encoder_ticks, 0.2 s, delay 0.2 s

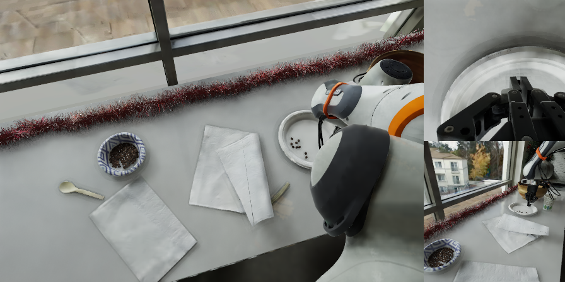R joints -32 31 0 -110 -1 143 -98, 534 -332 31, 1 -1 -100, -92 38 -1, 8. Camera 144 92 826, 45 -2 -89, -5 -100 1
1685,2399,2049,795,2039,3670,934,8

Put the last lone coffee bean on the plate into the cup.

1657,2259,2040,779,2049,3539,892,0
